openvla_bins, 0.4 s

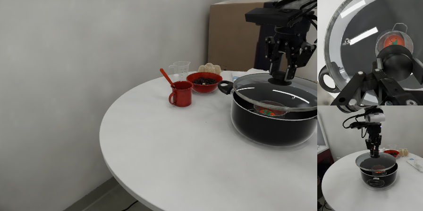R 341 -87 575, 5 88 48, -31 -44 84, 46. Camera 418, -7 -87 -49

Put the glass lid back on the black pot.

128 128 128 128 129 128 14
